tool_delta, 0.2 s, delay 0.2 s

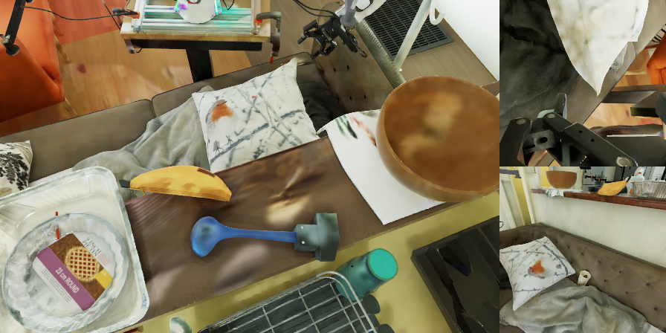R 200 1115 1067, -74 63 -21, -67 -73 17, 87. Camera 1370, -1 89 45, 100 2 0

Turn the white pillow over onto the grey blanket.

R506502498499501500500
